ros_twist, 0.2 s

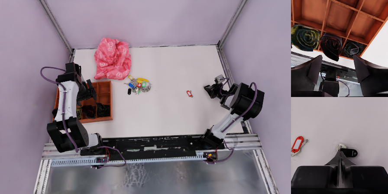R 355 -382 23, 83 46 -31, 49 -87 1, 3. L 236 357 145, 23 11 -97, 40 -92 -1, 76. Camera -177 47 947, 47 -2 -89, -5 -100 0

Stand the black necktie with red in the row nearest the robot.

right_twist: {linear: {x: 0.011, y: 0.009, z: 0.000}, angular: {x: 0.00, y: 0.00, z: 0.00}}
right_gripper: {position: 0.000}
left_twist: {linear: {x: 0.000, y: 0.000, z: 0.000}, angular: {x: 0.00, y: 0.00, z: 0.00}}
left_gripper: {position: 0.076}
